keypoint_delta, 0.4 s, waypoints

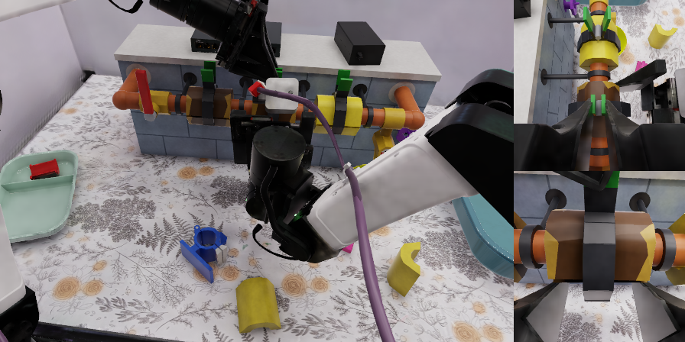R 41 361 474, 7 -4 100, 100 -4 -7, 70. L 36 254 482, 90 42 -5, -6 1 -100, 14. Camera 519, 3 69 72, 100 -4 0

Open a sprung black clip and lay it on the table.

R499499500540493497460498503 L499487489501500522500496494
